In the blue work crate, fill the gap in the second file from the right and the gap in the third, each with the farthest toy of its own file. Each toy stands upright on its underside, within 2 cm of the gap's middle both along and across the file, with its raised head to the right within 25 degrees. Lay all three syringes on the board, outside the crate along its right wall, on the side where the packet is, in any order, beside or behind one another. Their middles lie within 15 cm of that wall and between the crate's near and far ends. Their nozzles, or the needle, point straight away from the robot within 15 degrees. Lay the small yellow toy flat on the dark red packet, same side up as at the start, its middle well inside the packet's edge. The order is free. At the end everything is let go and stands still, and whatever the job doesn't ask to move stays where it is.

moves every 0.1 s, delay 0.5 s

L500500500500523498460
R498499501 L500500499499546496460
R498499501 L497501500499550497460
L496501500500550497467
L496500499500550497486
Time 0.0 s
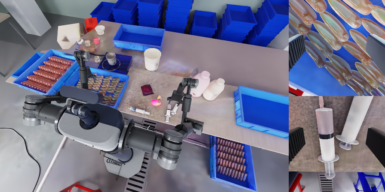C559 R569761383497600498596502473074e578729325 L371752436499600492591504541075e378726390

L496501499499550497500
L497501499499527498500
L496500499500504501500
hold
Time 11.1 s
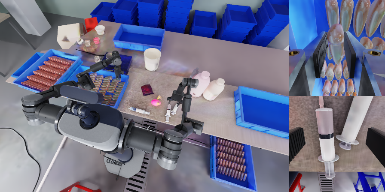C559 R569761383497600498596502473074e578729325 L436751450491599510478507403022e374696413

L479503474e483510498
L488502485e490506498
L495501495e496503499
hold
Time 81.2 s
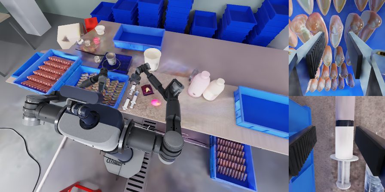C559 R473767450479593531592529473051e545688363 L395760415465594501478493403029e359724400

hold
hold
hold
hold
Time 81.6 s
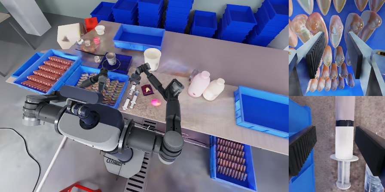C559 R473767450479593531592529473051e545688363 L395760415465594501478493403029e359724400

done
